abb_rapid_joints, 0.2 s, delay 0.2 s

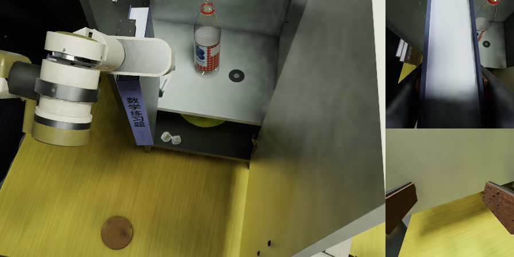R joints -59 28 -91 15 -51 33, 292 -204 192, 26 96 -6, 95 -27 -18, 84. L joints -39 70 -114 -94 94 -99, 438 140 607, 58 8 -81, 12 -99 -1, 36. Camera 71 -28 1107, 45 8 -89, 18 -98 0
T_ROB_R: MoveAbsJ [-59.3,27.6,-90.9,14.6,-51.4,33.4], vmax, fine, tool0;
T_ROB_R: g_MoveTo 84.0;
T_ROB_L: MoveAbsJ [-38.8,70.0,-113.7,-93.7,94.0,-98.8], vmax, fine, tool0;
T_ROB_L: g_MoveTo 35.9;

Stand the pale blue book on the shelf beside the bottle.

T_ROB_L: MoveAbsJ [-24.4,72.2,-100.8,-79.0,90.2,-84.4], vmax, fine, tool0;
T_ROB_L: g_MoveTo 0.0;
